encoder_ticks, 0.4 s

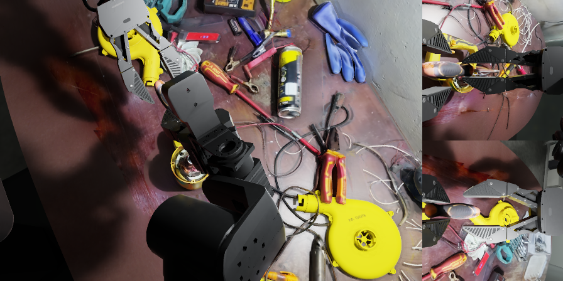R joints -26 -48 27 -136 -18 56 69, 347 -37 181, -6 71 -71, 100 8 0, 24. L joints -18 40 -21 -136 13 58 -65, 343 17 179, 5 -79 -61, -100 -7 1, 51. Camera 275 -280 778, 15 27 -95, 87 -49 0
1755,1506,2357,503,1845,2690,2829,24,1847,2504,1806,497,2191,2706,1313,51

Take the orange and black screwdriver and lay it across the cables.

1755,1506,2357,503,1845,2691,2829,0,1845,2503,1804,505,2191,2695,1311,0
